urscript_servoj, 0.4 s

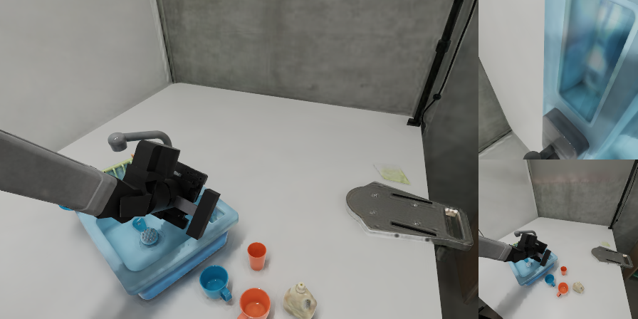R joints -9 138 84 15 -15 96, 596 -5 140, 79 13 -60, -62 20 -76, 72. Camera 192 -371 565, 74 35 -58, 40 -92 -4
servoj([-0.1519, 2.4061, 1.4692, 0.2612, -0.2540, 1.6789])
rq_move(9)

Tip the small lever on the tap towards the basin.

servoj([-0.1455, 2.4055, 1.4854, 0.2521, -0.2372, 1.6810])
rq_move(34)
